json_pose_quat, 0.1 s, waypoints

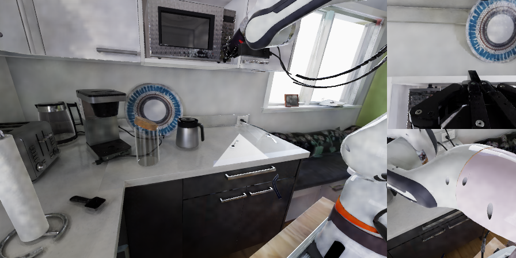R 600 -9 521, 84 -10 -53, 13 99 1, 0. Camera -39 530 437, 82 -48 -32, -49 -87 4
{"arm": {"position": [0.600, -0.009, 0.521], "rotation": [0.483, 0.061, 0.873, -0.025], "gripper": 0.000}}

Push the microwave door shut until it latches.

{"arm": {"position": [0.666, -0.030, 0.561], "rotation": [0.505, 0.068, 0.860, -0.030]}}
